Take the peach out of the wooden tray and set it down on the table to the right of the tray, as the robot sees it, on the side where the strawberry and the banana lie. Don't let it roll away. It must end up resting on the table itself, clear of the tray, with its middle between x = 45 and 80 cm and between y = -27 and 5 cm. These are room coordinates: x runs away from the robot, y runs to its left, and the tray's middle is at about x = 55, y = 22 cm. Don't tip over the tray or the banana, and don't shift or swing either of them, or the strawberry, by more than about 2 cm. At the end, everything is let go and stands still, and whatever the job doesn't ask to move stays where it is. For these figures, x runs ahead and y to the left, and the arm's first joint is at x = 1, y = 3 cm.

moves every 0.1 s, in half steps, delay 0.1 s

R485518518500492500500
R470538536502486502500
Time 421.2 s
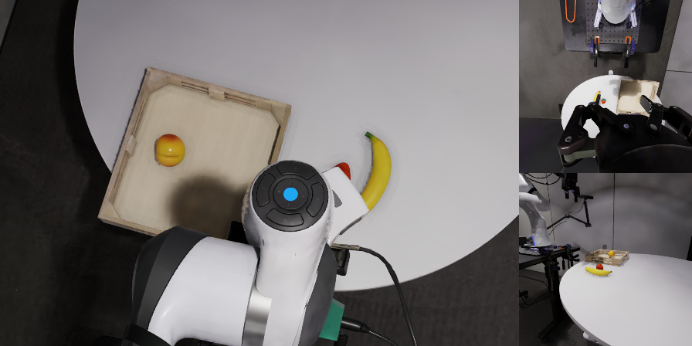C577 R509759281503600494403504522089e482674169

R470538538502486502500
R462548547502484502500
R457554554502484502500
R450560561501482504500
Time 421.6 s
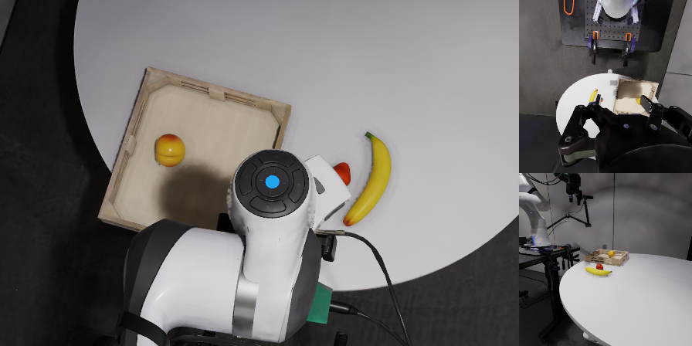C577 R504765287504600495401505516089e483673174

R458548550501484504500
R458552550501484504500
R457552554501484504500
R452556561503482505500
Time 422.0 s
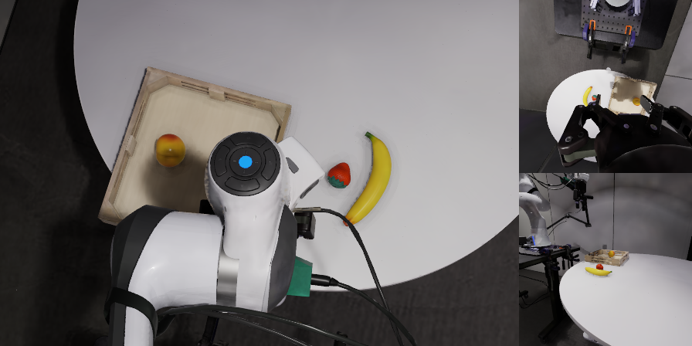C577 R499773294504600495400505509089e484671182

R460546550501486504500
R459548554501486506500
R459550558501484506500
R453556566503482507500
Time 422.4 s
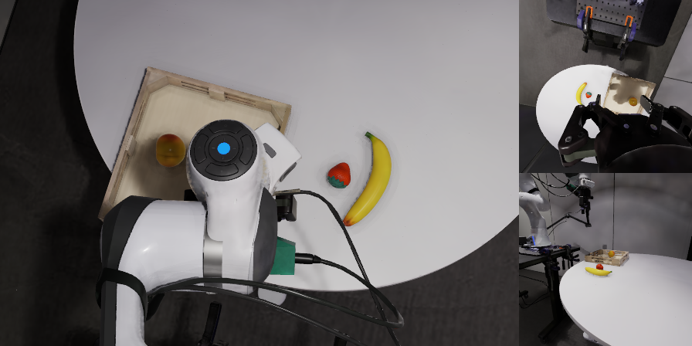C577 R493781300504600496400504502089e485670191

R459546554501486504500
R457550556501486504500
R456554560501484504500
R453560566501482504500
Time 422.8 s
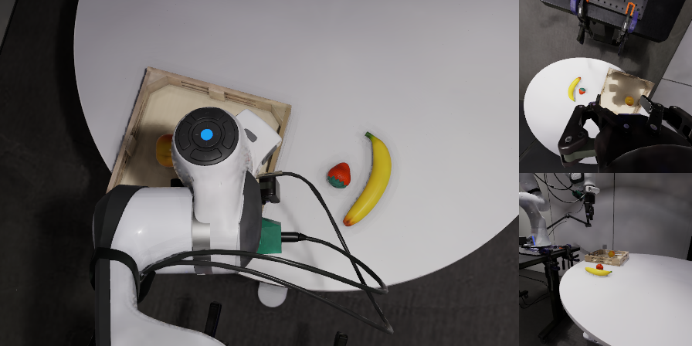C577 R487789307503600497400503495089e486670201

R463550555501486504500
R463554557499486504500
R463556559501484504500
R458562564501482504500
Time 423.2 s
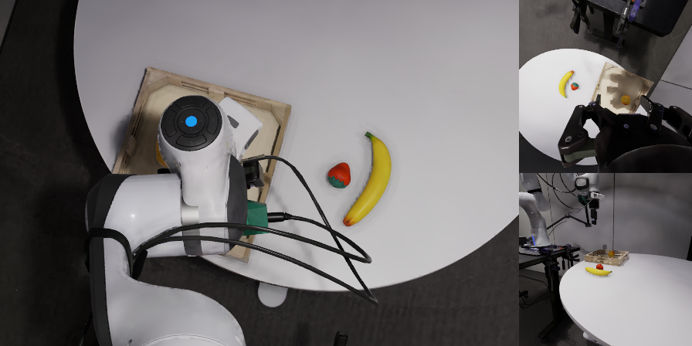C577 R482798313502600498401502489089e486672211

R465552553502484502500
R465556555502484502500
R467560558502482500500
R464566563502480500500
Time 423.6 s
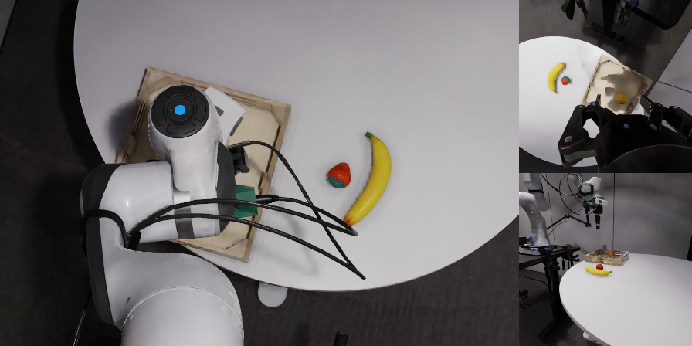C577 R476806319500600498401500483089e486674222

R471556554502484500500
R469560554502484500500
R469564556502482500500
R466570562502480500500
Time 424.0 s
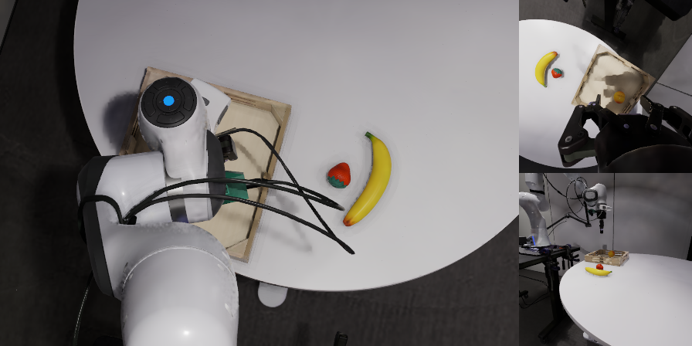C577 R471815325500600499403500477089e485679232

R472558552502484500500
R471562554502488500500
R469566556502492500500
R467570558502494500500
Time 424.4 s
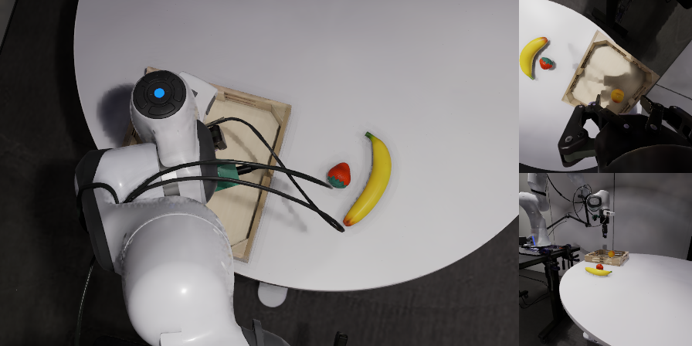C577 R467825331499600499404499471089e485685241

R472562550
R477558547
R483550544
R486542540
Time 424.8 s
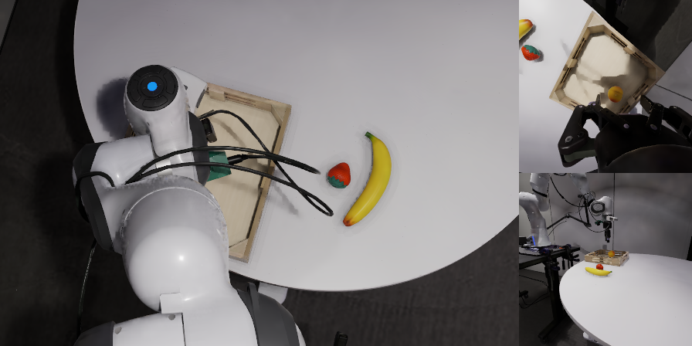C577 R462834335498600498405498469089e484691249

R488536537
R491530533
R495526530
R498522528
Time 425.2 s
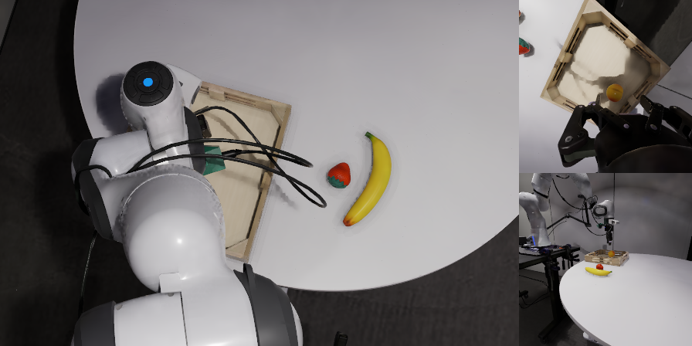C577 R460839338498600498405498469089e483695254

R498518526
R498518524
R498518524
R499514520
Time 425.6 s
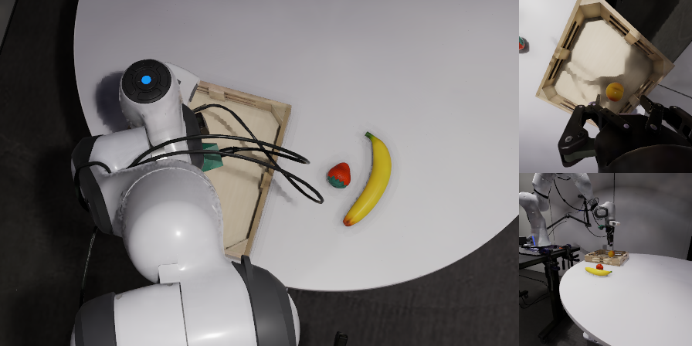C577 R459841340498600498405498469089e482697256

R501510518
R503504517
R504502515
R506500513
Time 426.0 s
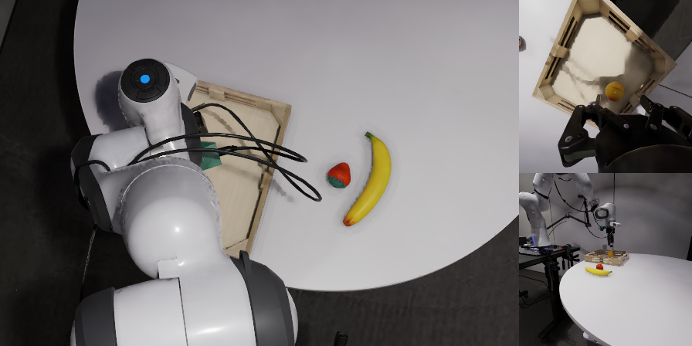C577 R459842341498600498405497469089e482698257

R506500513
R504500511
R501500506
hold
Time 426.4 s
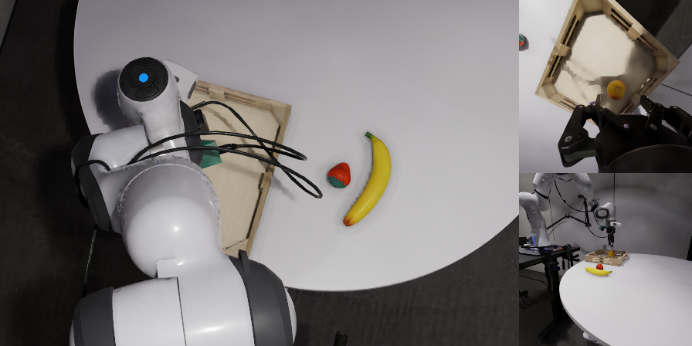C577 R459842342499600499405499470089e482699257

hold
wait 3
R499526504
R497552508
R497576508
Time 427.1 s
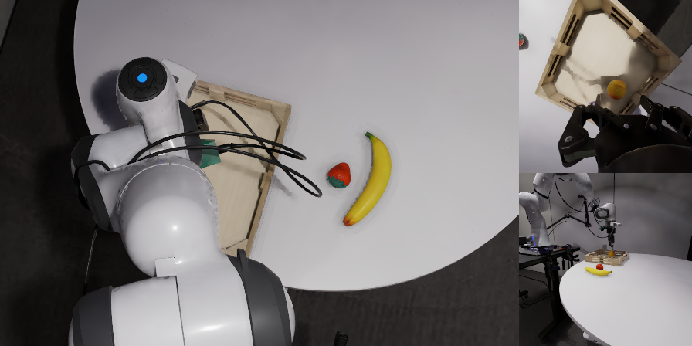C577 R459844342500600500405500470089e481701258

R495592507
R495584505
R497572508
R497550508
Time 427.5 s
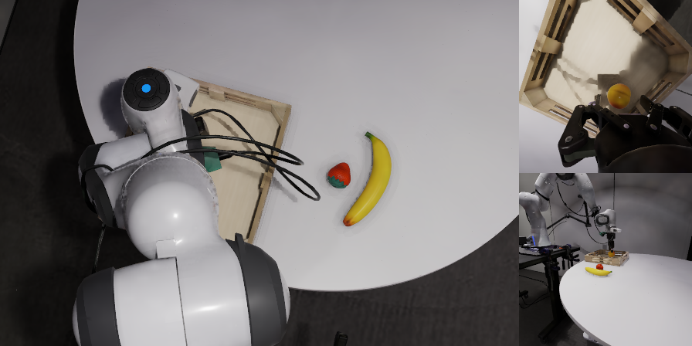C577 R459857342500600499405499470089e480707263

R499532508
R499516508500500500487
R499504506500500498487
R499500504500500498490
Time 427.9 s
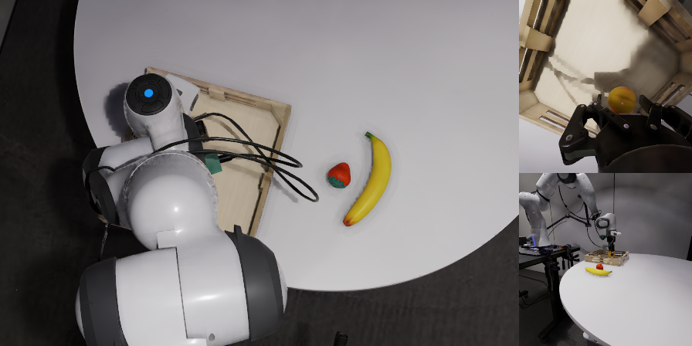C577 R459861343500600499405499470076e480711265

hold
hold
hold
hold
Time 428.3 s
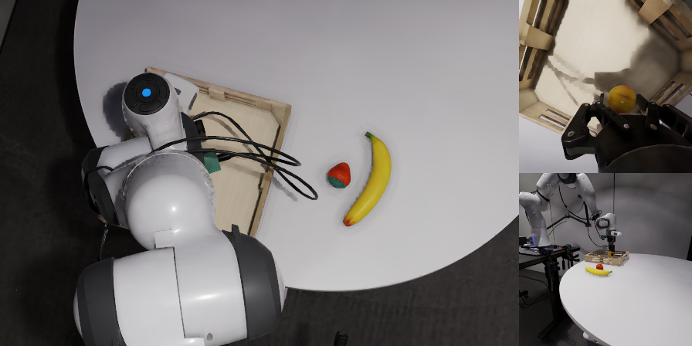C577 R459861343500600500405500470075e479711265

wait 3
R500498498500500500460
R500498498500500500460
R500498498500500500460
R500498498500500500460
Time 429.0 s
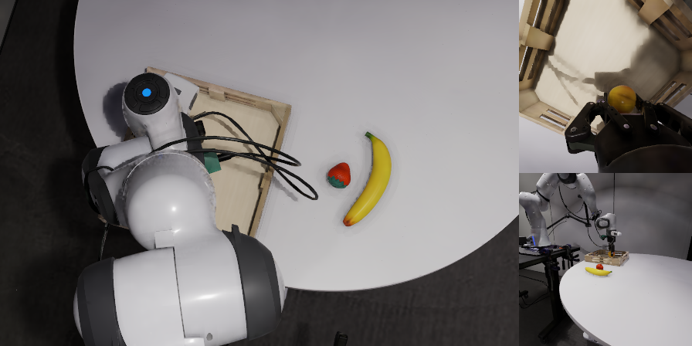C577 R459861343500600500405500470054e479711265

R500500498500500500460
R500500498500500500460
R500500498500500500460
hold
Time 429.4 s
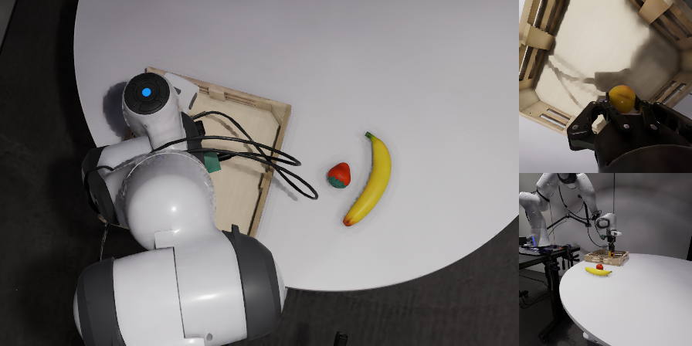C577 R459861344500600500405500470053e479710265

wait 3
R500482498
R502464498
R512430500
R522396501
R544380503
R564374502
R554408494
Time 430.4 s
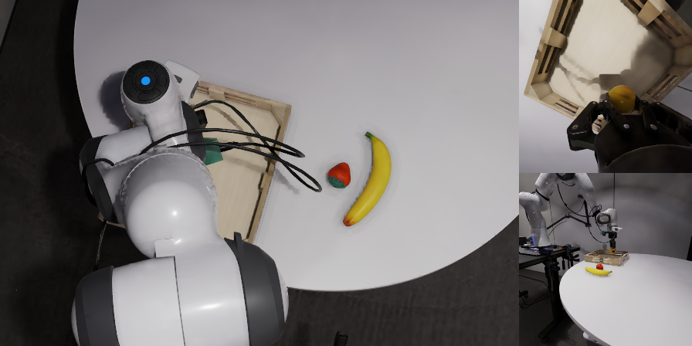C577 R463848347502600502404502471048e481705262

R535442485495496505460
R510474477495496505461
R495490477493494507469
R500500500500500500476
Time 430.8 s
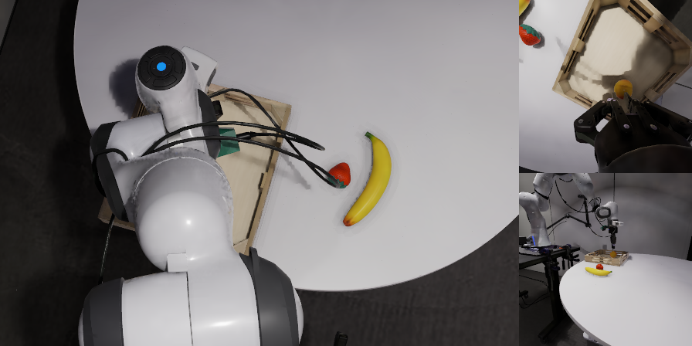C577 R468842348503600502404503472014e483700258

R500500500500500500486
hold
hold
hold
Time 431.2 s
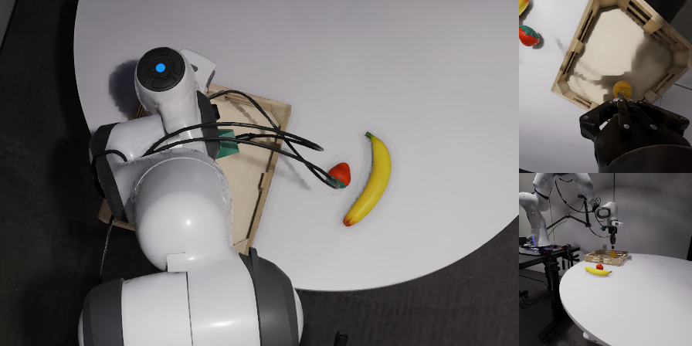C577 R468842347503600501404503471000e483700258

R493500503500500500540
R485500504500500500540
R479502505500500502540
R477504507500500502540
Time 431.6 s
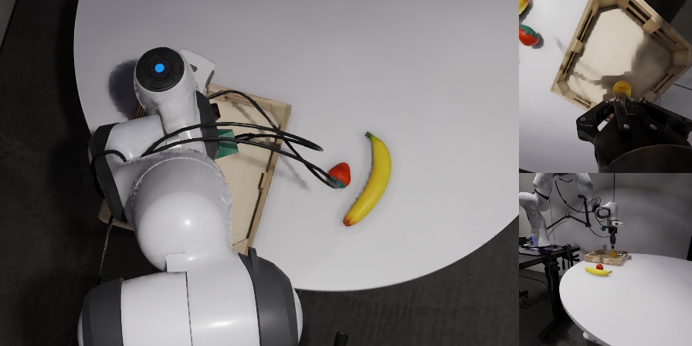C577 R467842347503600501404503471023e483700258

R478508509500500502540
R478512509499500504540
R482516509497502504540
R484520512497502504536
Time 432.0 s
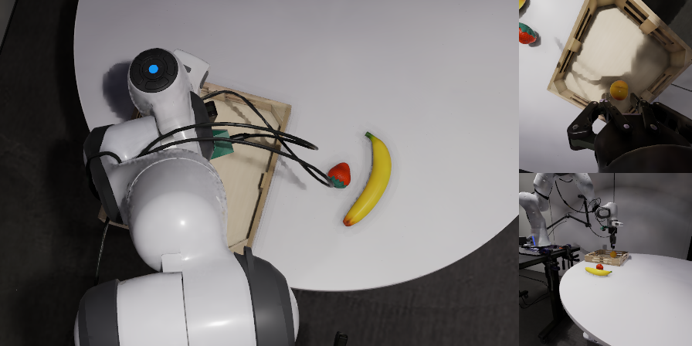C577 R465843347502600501405503470061e482701259

R486538512497502504527
R486554512499502504517
R486570512499500506508
R487578516
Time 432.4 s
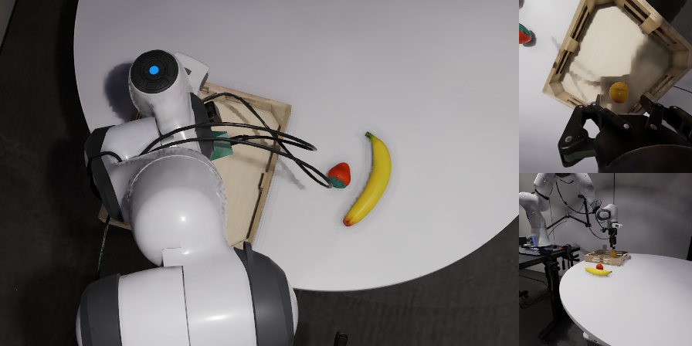C577 R465848346502600499405502470088e482704261

R487574518
R491568521
R493554521
R492540523
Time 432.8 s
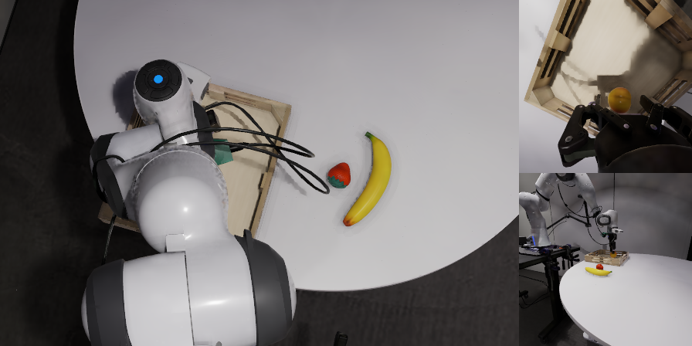C577 R464857345501600499405500470088e482709265

R495526521
R497514522
R497508520504500503487
R497506518504500503487
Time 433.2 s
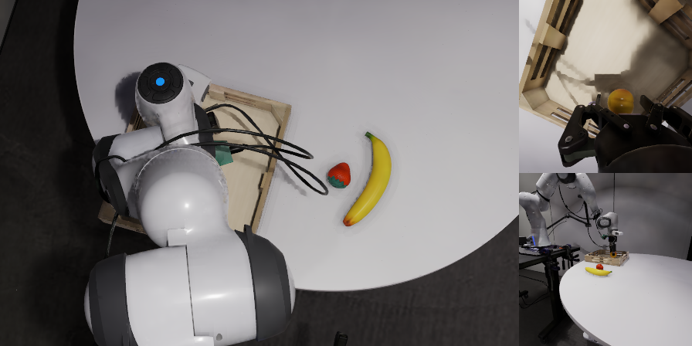C577 R464860346501600499405500470085e482712266

R497506518504500503490
R498508516
R498508514
R498508510
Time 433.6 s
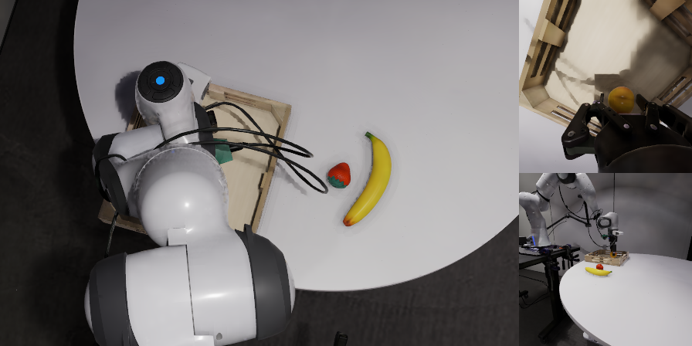C577 R463860348500600500405500470075e482712266

R499504506
hold
hold
hold
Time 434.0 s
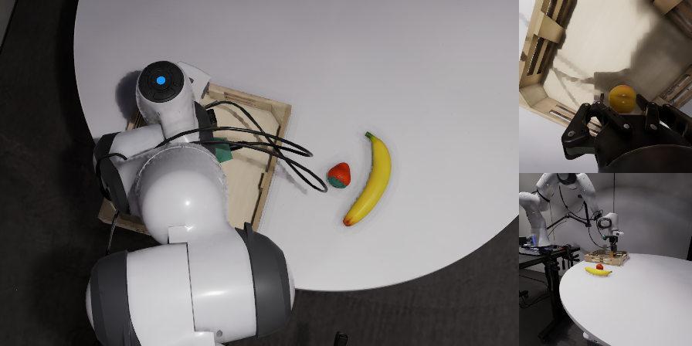C577 R463861349500600500404500470075e482713267

R500498498498498500460
R499498496498498500460
R499498496498500500460
R499498496498500500460
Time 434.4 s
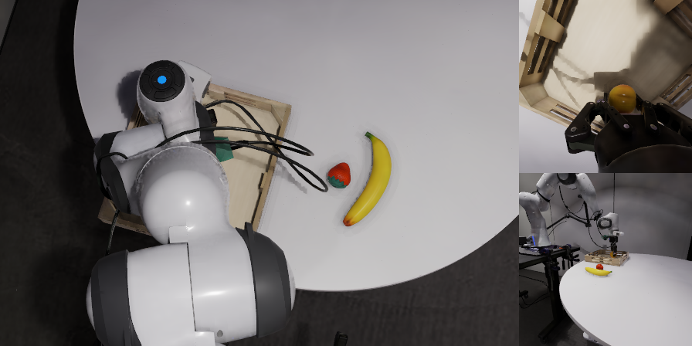C577 R464861349500600501405500470053e482713267

R499500494498500500460
R499500494498500500460
R499500494498500500460
R499500494
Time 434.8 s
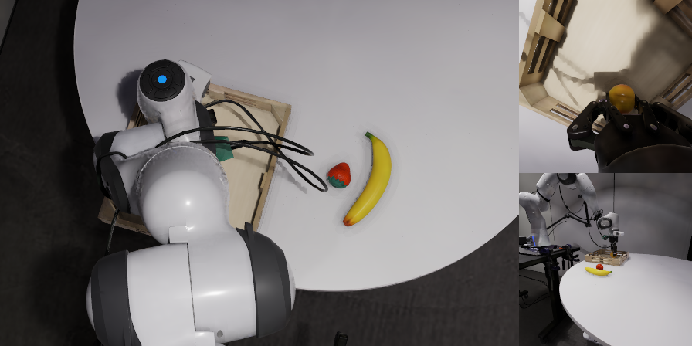C577 R464861349500600501405500470053e482713267

R499500494
R499500494
R499500494
R501482494
R501464494
R510430498
R520396503
R543378507
R564374506
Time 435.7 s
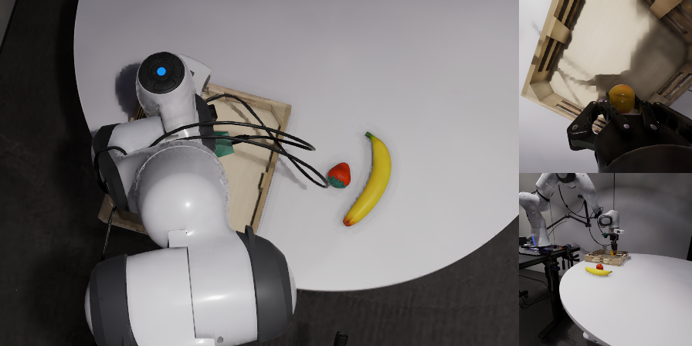C577 R465852350500600500405500470053e483709264

R555408498
R536442491
R512472488
R498488488
